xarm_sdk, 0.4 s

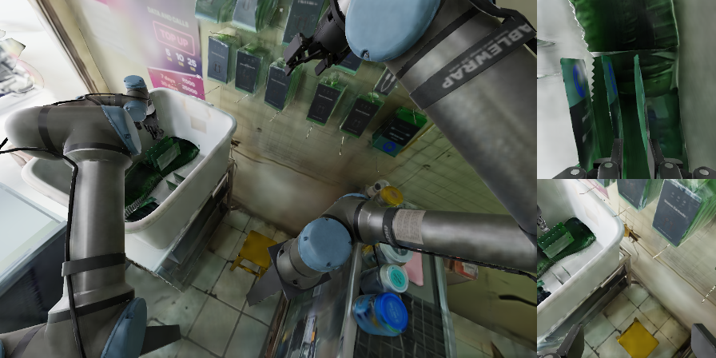R 370 -353 435, 48 3 -88, 2 -100 -2, 88. L 842 83 -155, 0 0 -100, 80 59 0, 24. Camera -59 -40 663, 49 -36 -80, -37 -91 19
right.set_servo_cartesian([369.5, -352.8, 435.3, -179.0, -28.6, 0.9])
right.set_gripper_position(850)
left.set_servo_cartesian([841.5, 83.0, -155.0, -179.8, -0.3, 126.5])
left.set_gripper_position(228)

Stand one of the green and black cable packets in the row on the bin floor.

left.set_servo_cartesian([849.0, 90.0, -162.2, -179.8, -0.3, 129.4])
